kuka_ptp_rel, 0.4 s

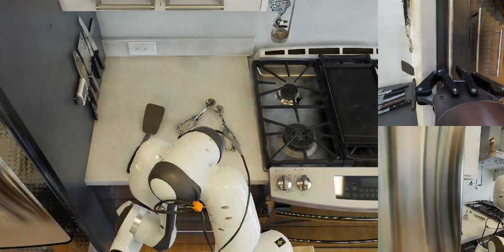R joints 30 32 29 -144 -102 105 70, 366 258 -83, 82 -30 -48, -50 2 -87, 39. Camera -224 158 1245, 56 -2 -83, -4 -100 0

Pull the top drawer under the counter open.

PTP_REL {A1 -0.09, A2 0.07, A3 0.13, A4 -0.01, A5 -0.01, A6 -0.09, A7 0.03}
GRIP(39.5)
